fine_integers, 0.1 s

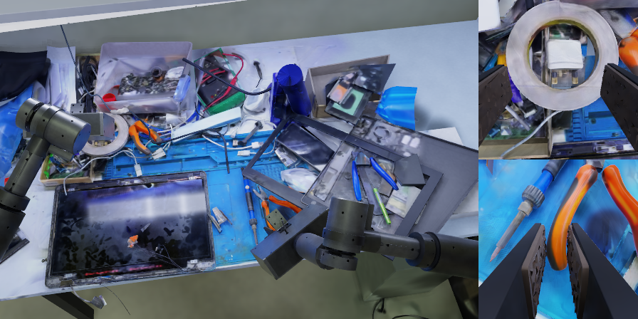R 369 -57 33, 52 17 -84, 48 -87 12, 14. L 627 311 83, 46 -5 -89, -10 -100 0, 65. Camera 39 61 912, 50 -7 -86, -14 -99 0
36926,-5721,3344,-28763,-7945,-8815,1379,62696,31057,8302,30233,-1490,7441,6543

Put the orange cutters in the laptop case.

35731,-5636,3844,-28775,-7979,-8897,0,62670,31314,8136,30298,-1409,7371,6559
